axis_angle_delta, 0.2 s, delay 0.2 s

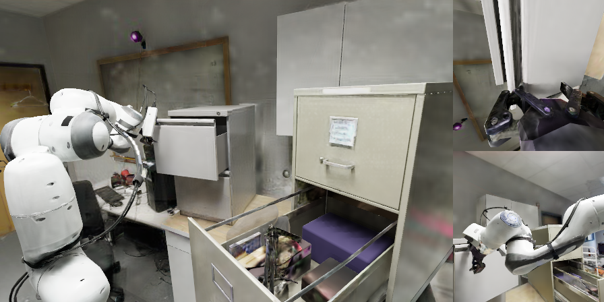R 624 387 575, 88 16 -46, -45 -8 -89, 88. Camera -150 -576 768, 80 55 -25, 56 -83 -4

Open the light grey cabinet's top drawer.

position: -6.2 -1.1 -3.9; rotation: -0.10 0.98 -0.20 3.3
